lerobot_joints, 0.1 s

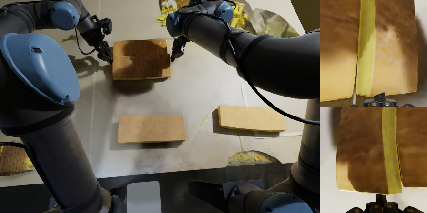R joints -70 -133 -75 -77 118 -70, 636 -99 45, -36 39 -85, 92 1 -38, 0. L joints -82 -131 -77 -86 72 97, 636 182 41, -35 -39 -85, -92 0 38, 0. Camera 133 20 744, 35 -6 -93, -8 -100 3
{"right_j1.pos": -70.5, "right_j2.pos": -133.1, "right_j3.pos": -75.1, "right_j4.pos": -76.6, "right_j5.pos": 117.9, "right_j6.pos": -70.4, "right_grip.pos": 0, "left_j1.pos": -82.4, "left_j2.pos": -131.0, "left_j3.pos": -77.0, "left_j4.pos": -86.0, "left_j5.pos": 71.6, "left_j6.pos": 96.7, "left_grip.pos": 0}

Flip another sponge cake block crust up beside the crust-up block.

{"right_j1.pos": -70.5, "right_j2.pos": -134.2, "right_j3.pos": -75.9, "right_j4.pos": -71.0, "right_j5.pos": 116.8, "right_j6.pos": -70.1, "right_grip.pos": 0, "left_j1.pos": -82.5, "left_j2.pos": -131.9, "left_j3.pos": -78.2, "left_j4.pos": -80.0, "left_j5.pos": 70.9, "left_j6.pos": 96.9, "left_grip.pos": 0}
